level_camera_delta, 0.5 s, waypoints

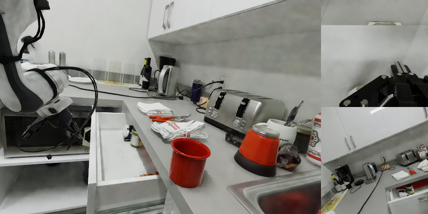R -264 356 614, 55 81 22, -37 -1 93, 0. Camera 250, 4 24 97, 99 -16 0

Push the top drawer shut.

R585492531500499497499
